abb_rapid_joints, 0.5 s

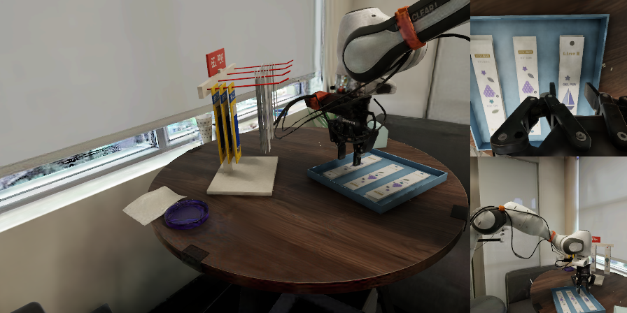R joints 5 17 -14 -104 4 120 97, 627 -80 39, 0 1 -100, 96 -29 0, 47. Camera 302 626 386, 67 -63 -39, -71 -70 -9
MoveAbsJ [5.2,16.6,-13.9,-103.5,4.5,119.9,97.1], vmax, fine, tool0;
g_MoveTo 47.2;

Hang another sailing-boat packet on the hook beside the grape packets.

MoveAbsJ [5.8,17.2,-14.4,-102.9,4.0,119.8,97.7], vmax, fine, tool0;
g_MoveTo 46.9;
